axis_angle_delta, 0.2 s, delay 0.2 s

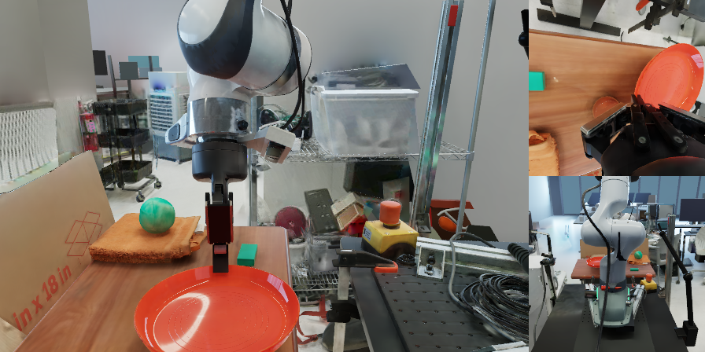R 536 34 78, -7 39 -92, -14 91 39, 4. Camera 436 531 348, 8 -96 -28, -100 -8 0

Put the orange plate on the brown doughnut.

position: 2.4 -6.0 -0.7; rotation: 0.22 0.02 -0.97 4.2; gripper: 0.0
